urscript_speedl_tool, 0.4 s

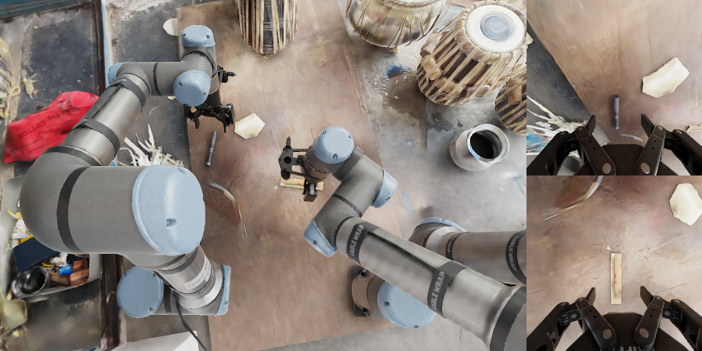R 103 909 229, -8 100 1, 10 0 100, 88. L -188 907 395, -5 94 -34, 99 0 -16, 88. Camera 968, -3 97 26, 100 3 0

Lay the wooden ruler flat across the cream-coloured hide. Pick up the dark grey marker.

speedl(in_tool([0.004, -0.001, 0.030, 0.00, 0.00, 0.01]), a=5) # right
rq_move(120) # right
speedl(in_tool([0.005, -0.003, 0.032, -0.01, 0.00, -0.02]), a=5) # left
rq_move(139) # left
